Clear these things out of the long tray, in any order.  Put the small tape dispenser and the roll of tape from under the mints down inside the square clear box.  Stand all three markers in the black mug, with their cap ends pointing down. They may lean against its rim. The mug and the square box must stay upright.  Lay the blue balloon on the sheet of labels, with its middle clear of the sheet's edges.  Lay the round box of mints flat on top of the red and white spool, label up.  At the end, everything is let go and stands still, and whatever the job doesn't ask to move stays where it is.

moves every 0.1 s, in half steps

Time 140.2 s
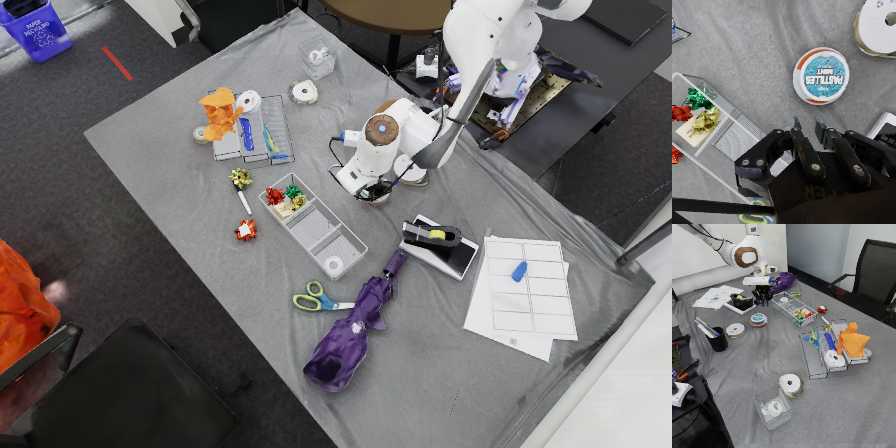C563 R519760404493599510599509485027e597632465

R461488419460540515500
R461488419460540515500
R460492420461538514500
R457492420461538514500
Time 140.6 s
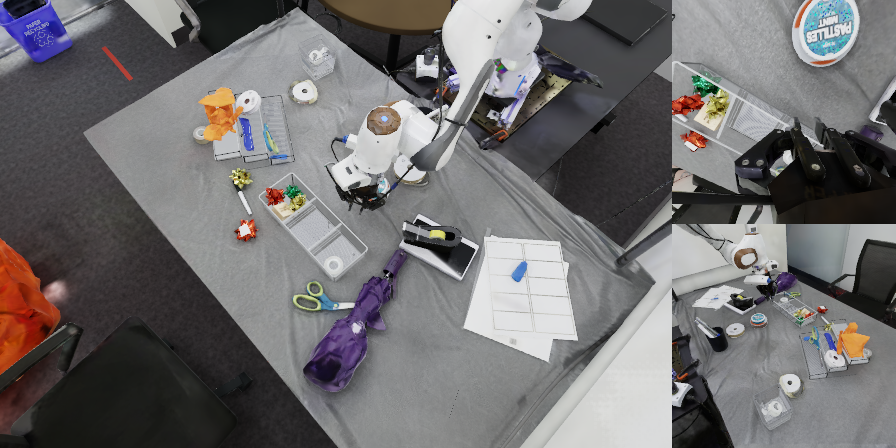C563 R514757392485599493593511466027e596633465

R454492420460538515500
R451492420460538515500
R451492420460538515500
R450492421461540514500
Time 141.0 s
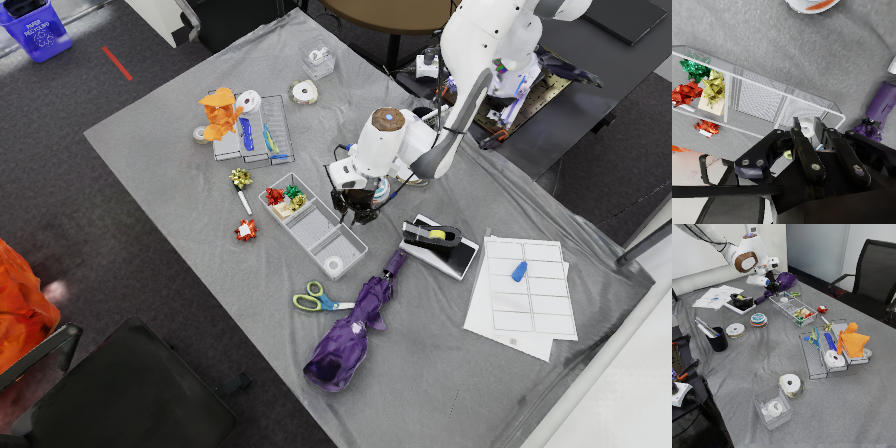C563 R508756380475594478585510448027e595636463

R450490421460540515500
R451490423462538515500
R463494442473528511500
R467500446474524510500
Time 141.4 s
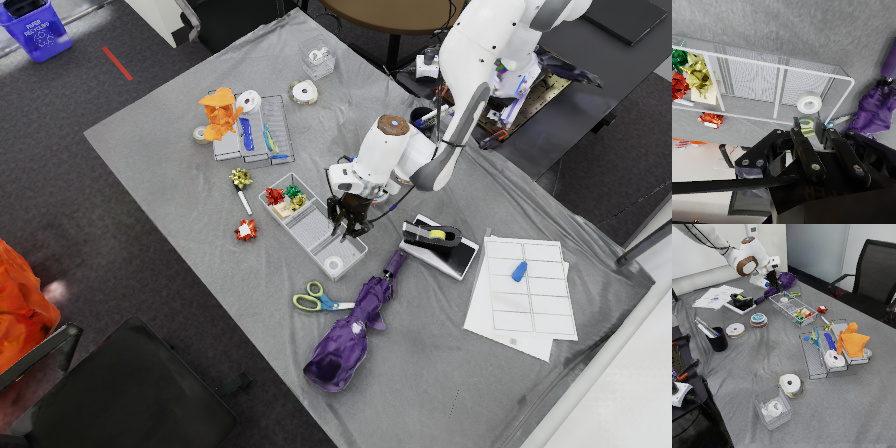C563 R503755371467589468576505435027e594641460

R467502452477524510500
R465504456477522510500
R473514468484518509500
R478518479488512508500
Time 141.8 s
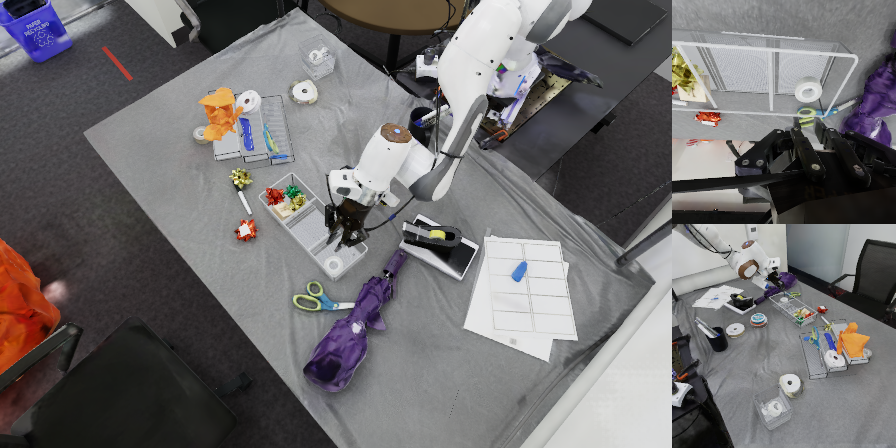C563 R500756365461584463569501428027e594647456

R484520488493508507500
R485518492494506505500
R487516495494506505500
R487514495496506504500
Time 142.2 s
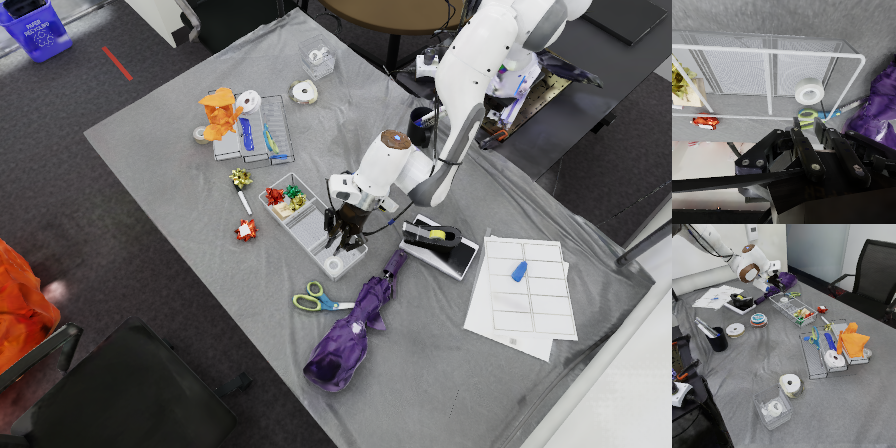C563 R499760364459583463569501427027e593650455

R489514494496506504500
R490508495496504504500
R490504495496504504500
R490500498496504504500
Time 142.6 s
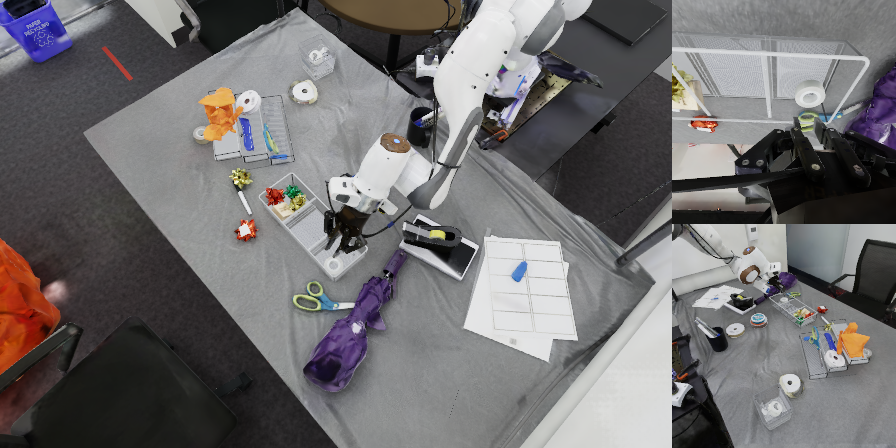C563 R499761363459583463568501427027e593652454

R492496500496504504500
R492496500496504504500
R492496500496504504500
R494498500
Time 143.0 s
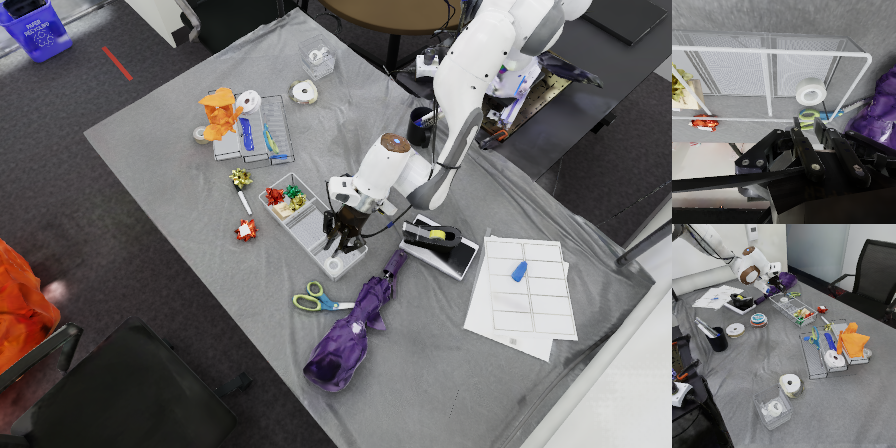C563 R498761363458582462567500426027e593652454

hold
hold
hold
hold
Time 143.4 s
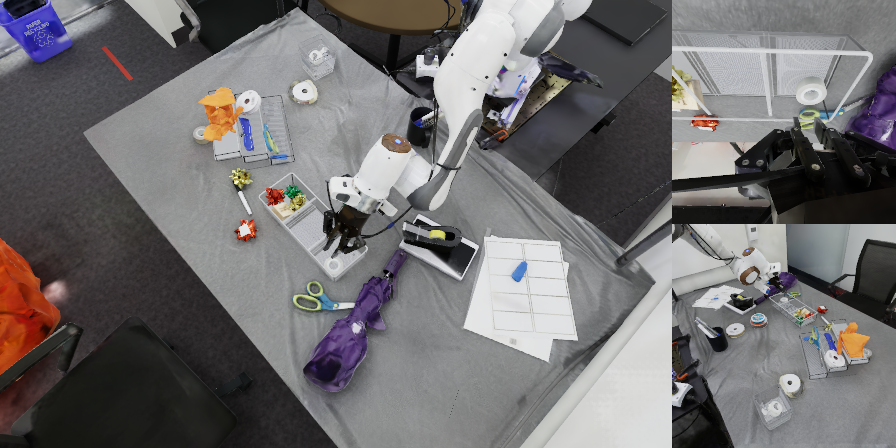C563 R498761363457582461567500426027e593653454

hold
hold
hold
hold
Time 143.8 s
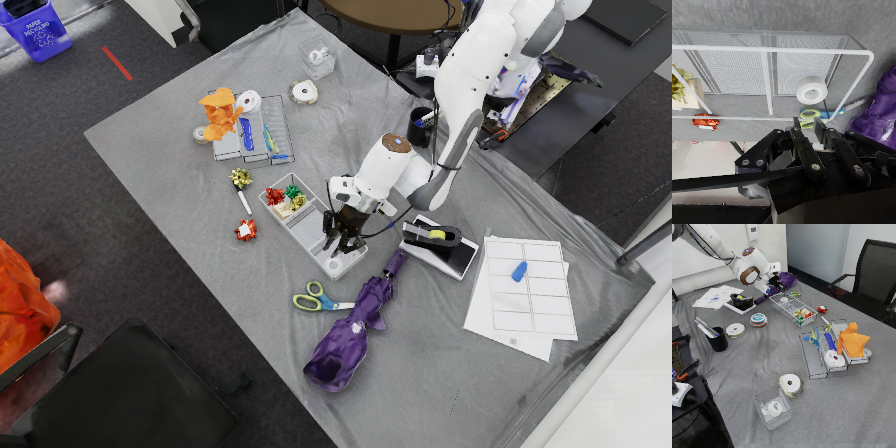C563 R497761363457582462567500426027e593653454

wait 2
R499524501500506500500
R496542501500510500500
R494544500500510500500
R493546495500508500500
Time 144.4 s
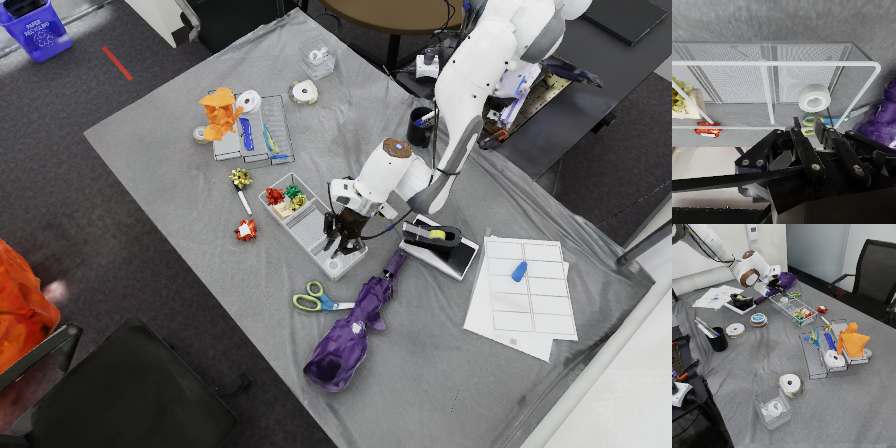C563 R498766364456582464564501424027e594656452

R490540492497508500500
R488534492497508500500
R488528492497506500500
R489524491
